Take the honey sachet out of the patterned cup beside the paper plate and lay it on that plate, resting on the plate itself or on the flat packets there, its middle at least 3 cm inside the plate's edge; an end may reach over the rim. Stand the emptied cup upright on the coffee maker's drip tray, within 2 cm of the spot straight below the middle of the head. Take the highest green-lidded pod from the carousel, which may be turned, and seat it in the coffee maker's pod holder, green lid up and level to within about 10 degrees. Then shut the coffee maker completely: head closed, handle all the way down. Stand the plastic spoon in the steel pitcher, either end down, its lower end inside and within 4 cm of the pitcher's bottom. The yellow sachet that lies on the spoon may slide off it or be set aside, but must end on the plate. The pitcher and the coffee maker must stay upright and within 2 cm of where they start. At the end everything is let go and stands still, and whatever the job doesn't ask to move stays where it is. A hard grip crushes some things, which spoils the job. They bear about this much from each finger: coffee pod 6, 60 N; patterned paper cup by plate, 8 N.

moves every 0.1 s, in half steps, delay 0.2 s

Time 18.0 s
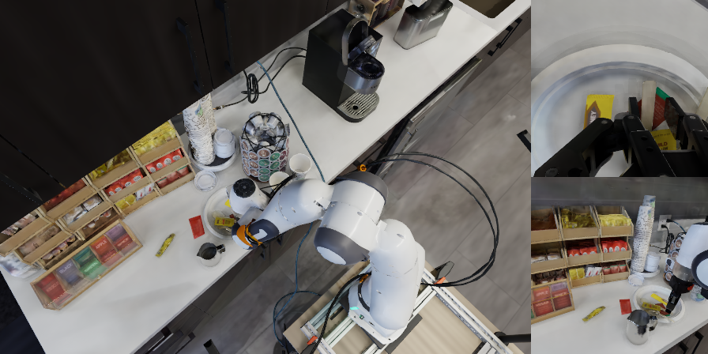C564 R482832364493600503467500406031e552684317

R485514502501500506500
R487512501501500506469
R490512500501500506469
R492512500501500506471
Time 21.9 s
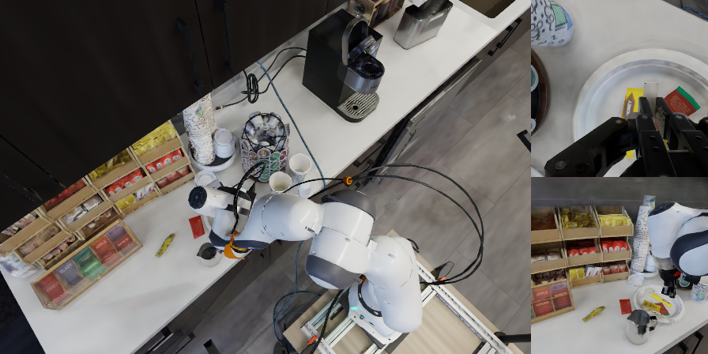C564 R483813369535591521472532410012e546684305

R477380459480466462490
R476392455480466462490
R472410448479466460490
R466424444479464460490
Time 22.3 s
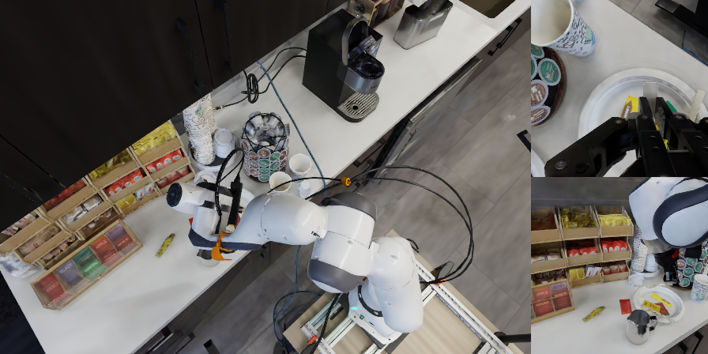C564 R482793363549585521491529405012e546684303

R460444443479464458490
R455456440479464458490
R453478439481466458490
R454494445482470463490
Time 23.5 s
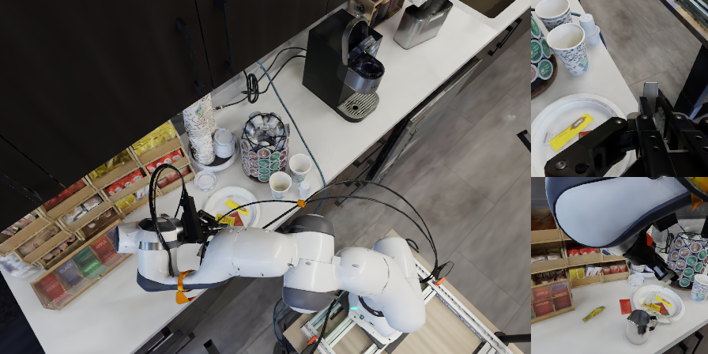C564 R472777341575560529532507405012e530701296

R481516483488490491490
R484516488489490493490
R485518492491492496490
R488516497491494496490
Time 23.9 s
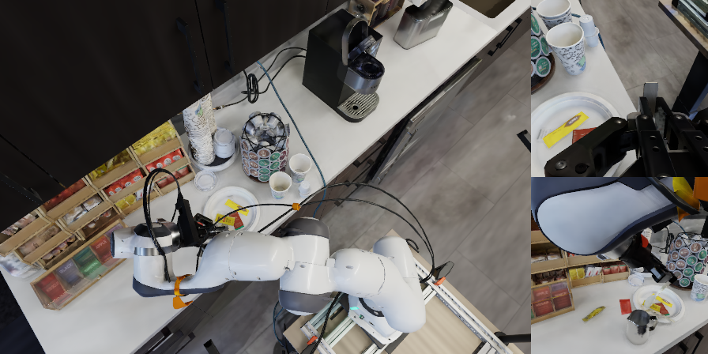C564 R471777339576557530534504406012e528704295

R490516500492496498490
R491516502492496498490
R491516502492496498490
R494514501492496498490
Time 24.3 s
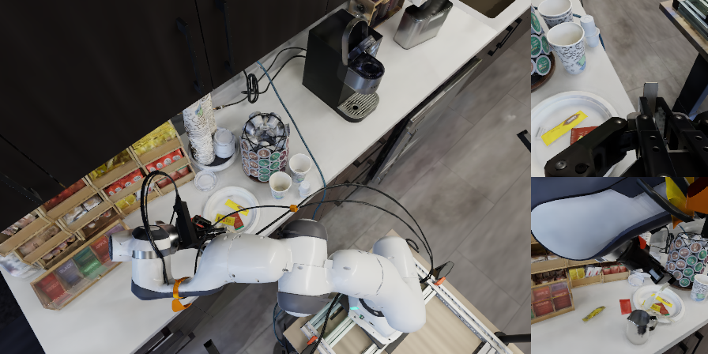C564 R470777338576557531536503407012e527705295

R496512501494498501490
R497508503
R499502504
R498500501
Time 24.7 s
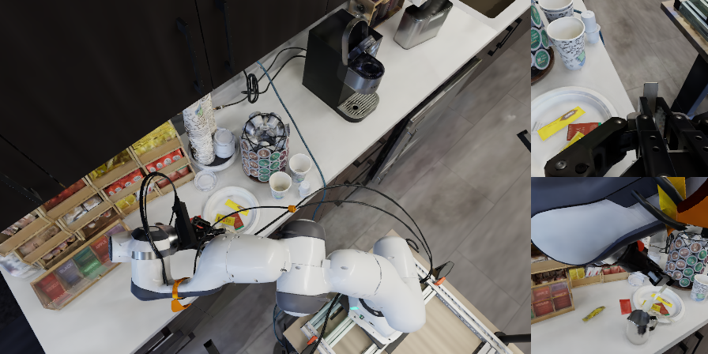C564 R470779338576557531537500407012e526706295

hold
hold
hold
hold
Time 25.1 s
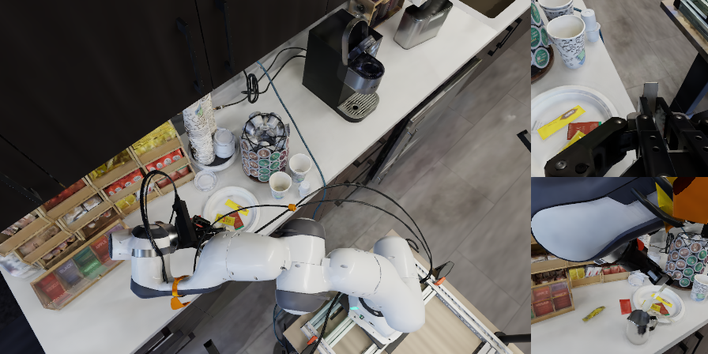C564 R470779338576557530537500407012e526707296

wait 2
R493528496
R483556492
R474582489
R468600486
R466604486
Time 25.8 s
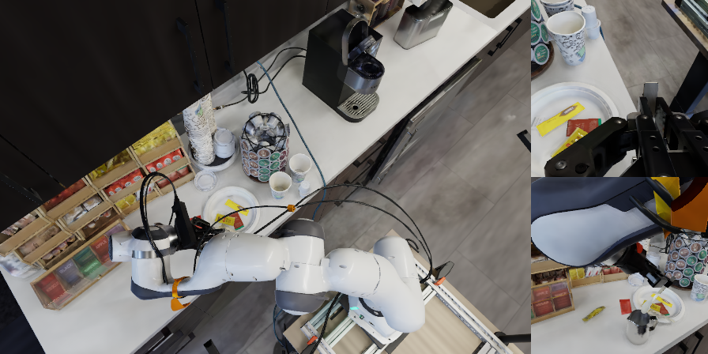C564 R468783338576557531538499408012e525709295

R466602486
R470588487500506502490
R474574489499506504490
R480560491499506504490
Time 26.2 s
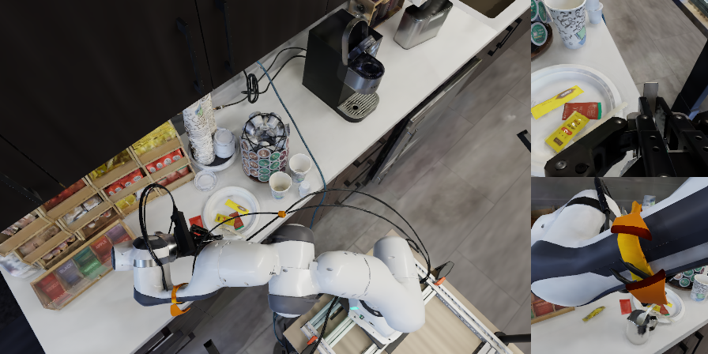C564 R465797337576555533540500408012e521718295

R485552492499508506490
R488536491499508506528
R490524491497508505528
R492516492497506505528
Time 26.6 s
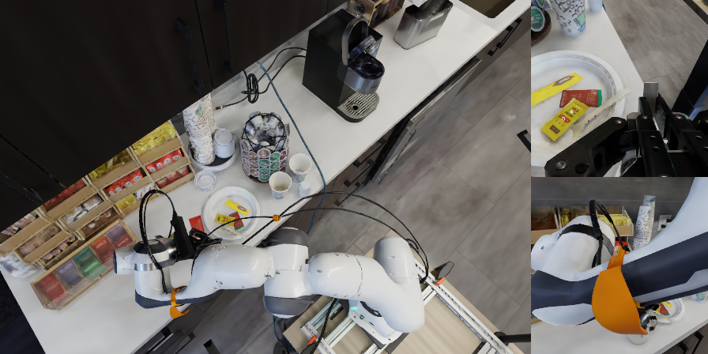C564 R464804337577555533540500408012e519724295

R494512490497506505519
R496512491497506503511
R496512491497506503500
R498510493499506504500
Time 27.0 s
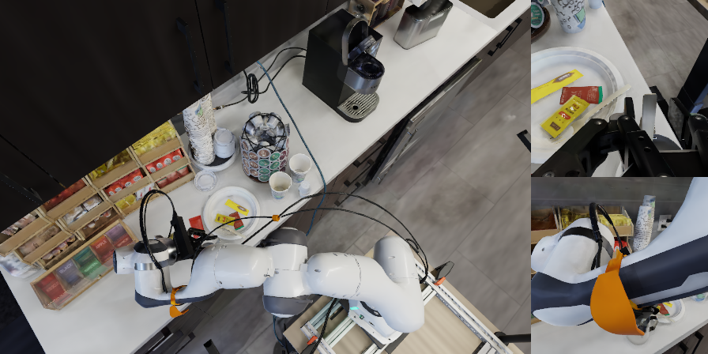C564 R463804336576556532539500408040e518725296

R499508496
R499504498
hold
hold
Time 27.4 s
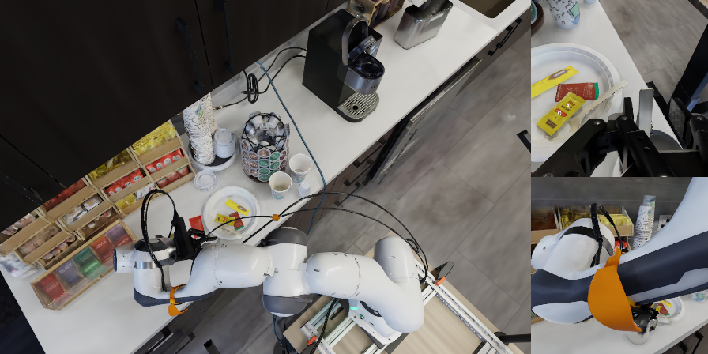C564 R463806336576557530537500407040e518725296

hold
hold
R500454500
R500410500
R509376504500496498540
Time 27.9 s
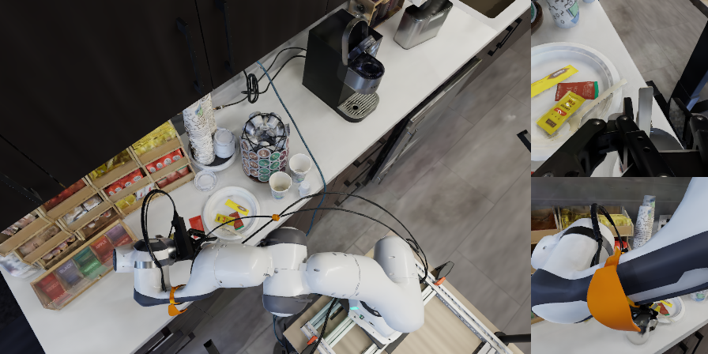C564 R462806335576558530536500407040e518725296

R520352509501494494540
R549382528505482489540
R576420543508472483537
R588456544509468482528
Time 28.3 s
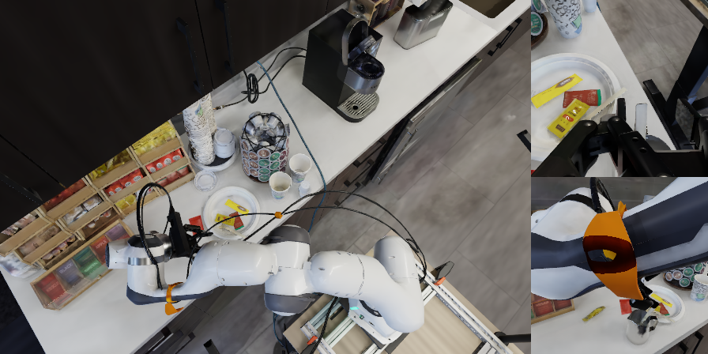C564 R461791336574560530537501407060e521719296

R602480548509464480519
R611486552509460480511
R609486551509460482500
R612486554509458482500
